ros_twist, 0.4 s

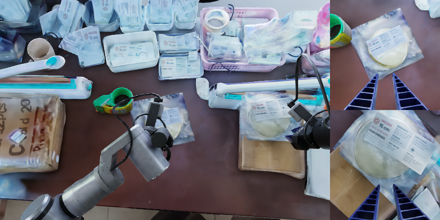R 474 -386 101, 29 27 -92, 68 -73 1, 29. L 451 51 107, 44 -7 -89, -17 -99 0, 31. Camera 194 12 1028, 35 1 -94, 4 -100 0

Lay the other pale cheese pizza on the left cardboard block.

right_twist: {linear: {x: -0.001, y: -0.001, z: 0.046}, angular: {x: 0.00, y: 0.00, z: 0.00}}
right_gripper: {position: 0.030}
left_twist: {linear: {x: 0.002, y: -0.019, z: -0.019}, angular: {x: 0.00, y: 0.02, z: 0.00}}
left_gripper: {position: 0.030}
